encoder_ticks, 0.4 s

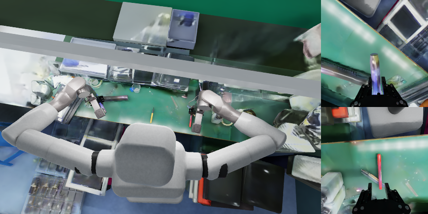R joints 74 69 -91 -120 -18 -26 79, 301 -243 83, 1 0 -100, 21 98 0, 32. L joints -103 72 124 -102 14 -28 -64, 358 357 67, 0 0 -100, -53 85 0, 23. Camera -1 -39 1139, 31 1 -95, 3 -100 0
2884,2828,1014,680,1843,1748,2948,32,881,2870,3454,885,2204,1732,1314,23

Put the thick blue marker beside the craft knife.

2884,2828,1014,680,1843,1748,2948,31,887,2828,3452,850,2217,1734,1322,0
